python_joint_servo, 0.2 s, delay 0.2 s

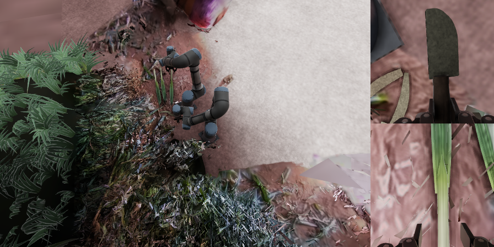R joints -177 -108 -113 -65 100 -149, -62 -664 97, 16 28 -95, 87 -50 0, 51. L joints -125 -85 -141 -44 84 -188, 177 -113 105, -8 -9 -99, 45 89 -11, 22. Camera 555 643 1993, -20 -33 -92, -85 52 0
right.servo_j([-3.096, -1.892, -1.974, -1.126, 1.745, -2.597])
right.gripper.move(0.051)
left.servo_j([-2.189, -1.490, -2.468, -0.764, 1.460, -3.285])
left.gripper.move(0.022)

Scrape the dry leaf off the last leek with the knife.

right.servo_j([-3.261, -2.042, -1.649, -1.208, 1.650, -2.723])
left.servo_j([-2.188, -1.596, -2.585, -0.587, 1.560, -3.292])
left.gripper.move(0.000)
